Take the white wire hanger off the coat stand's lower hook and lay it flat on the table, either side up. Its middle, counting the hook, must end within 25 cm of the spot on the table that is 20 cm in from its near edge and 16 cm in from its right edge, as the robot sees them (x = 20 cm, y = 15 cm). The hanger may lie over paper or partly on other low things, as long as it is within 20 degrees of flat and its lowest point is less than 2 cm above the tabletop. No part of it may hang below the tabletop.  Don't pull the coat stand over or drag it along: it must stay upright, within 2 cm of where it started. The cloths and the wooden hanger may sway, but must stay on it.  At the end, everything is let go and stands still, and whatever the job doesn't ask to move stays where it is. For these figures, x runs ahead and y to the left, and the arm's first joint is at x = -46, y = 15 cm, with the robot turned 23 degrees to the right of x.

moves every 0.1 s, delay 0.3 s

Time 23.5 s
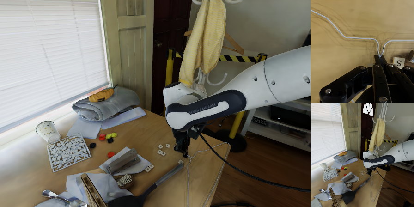C532 R544653378525595484445501417004e607531320

R497498500
hold
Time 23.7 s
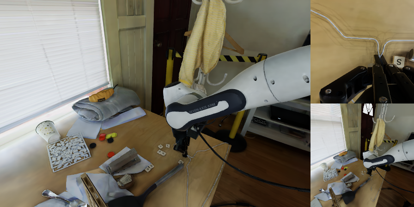C532 R543653378525596485444501417004e607531320

hold
hold
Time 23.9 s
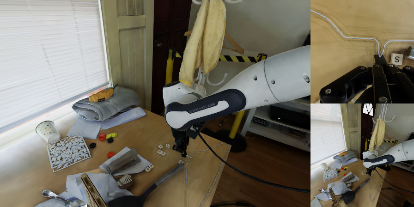C532 R542652378524596485444501417004e607531320

hold
hold
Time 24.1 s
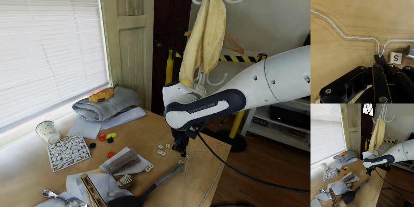C532 R542652378524596485444502417004e607531320

hold
hold
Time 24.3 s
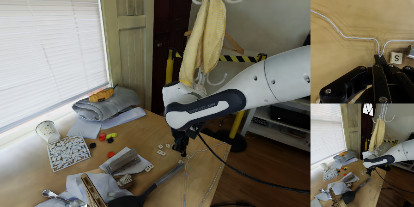C532 R542652379524596486444502417004e607531320

hold
R501499499499500499518
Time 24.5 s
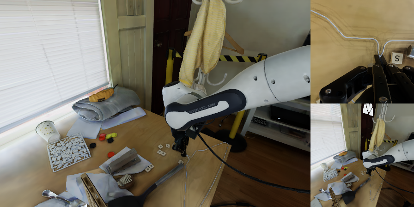C532 R542652379525596486444502417004e607531320

R501499499499500499518
R501499499499500499517
R500499499499500500507
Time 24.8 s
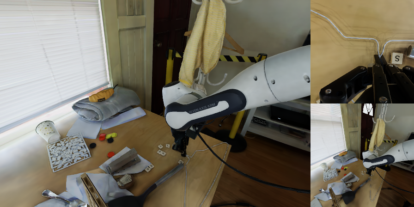C532 R542652379525596486444502417006e607531320

hold
hold
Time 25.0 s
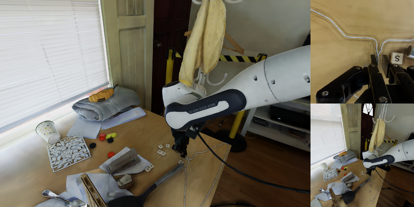C532 R542652379525596486444502417023e607531320

hold
hold
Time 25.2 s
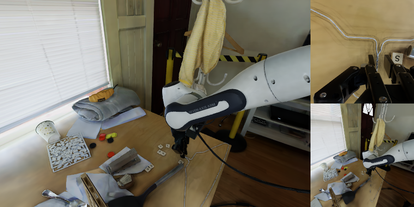C532 R542652378525596486444502417022e607531320

hold
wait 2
R500494500
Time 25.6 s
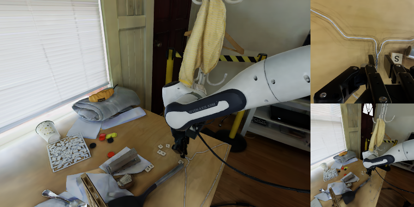C532 R542652378525596486444502417022e607531320

R500488500
R502471499501500501517
R504456498502500502517
R510440495503500505534
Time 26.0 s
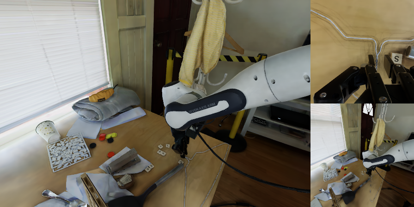C532 R542651378525596485444502417022e608531320

R516430490505500507524
R523426484505500508537
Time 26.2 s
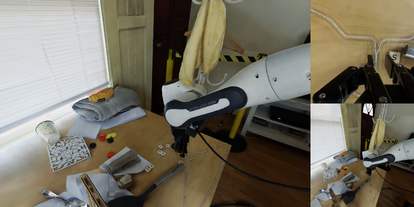C532 R541647379524596486444502417035e609529320

R526427481506500510527
R525441481505501509527e553434482
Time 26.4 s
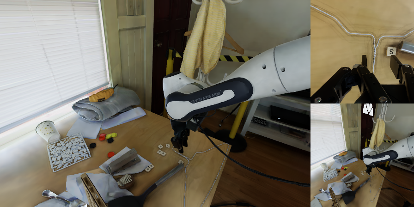C532 R541638380521597488444502417052e611523318

R524455482503501508518e549446488
R520476486502501506509
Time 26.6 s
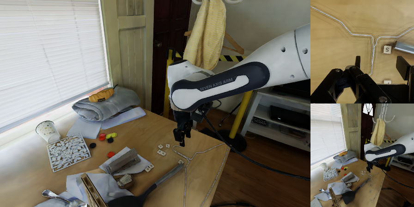C532 R542626379518598491445502417070e617514315

R515492489501500504500
R510502492
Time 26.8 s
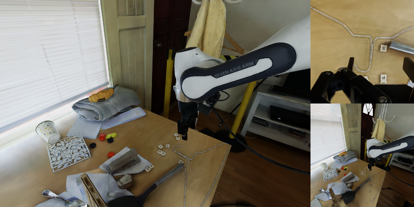C532 R544616377514599493444502417088e623506313

R507507494
R505507496
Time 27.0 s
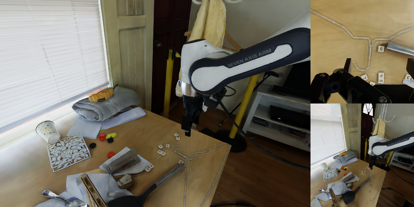C532 R546613376512599493444501417088e626502312

R504505497
R503503497
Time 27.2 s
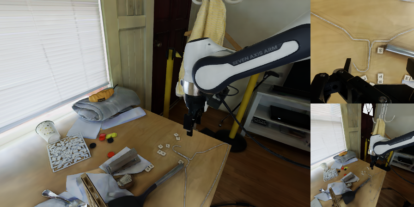C532 R547613375512599492444500417088e627501312

R503500498
R502497499
